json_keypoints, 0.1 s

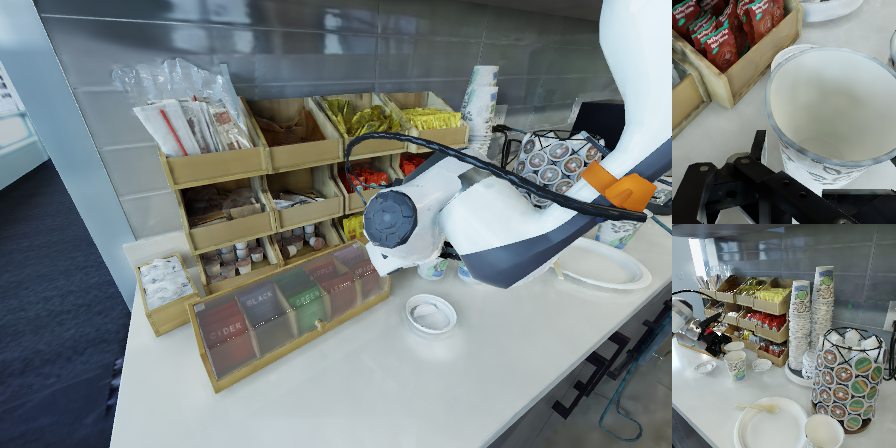R 587 -36 75, 16 -80 -58, -98 -20 0, 88. Camera 378 476 418, 63 -62 -47, -71 -71 -2
{"arm": {"points": [567.6, 59.7, 144.9, 639.7, -25.5, 75.2, 533.6, -46.9, 75.5]}}

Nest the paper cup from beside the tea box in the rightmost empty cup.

{"arm": {"points": [566.2, 59.7, 144.7, 634.1, -27.1, 75.7, 536.1, -46.6, 76.2]}}
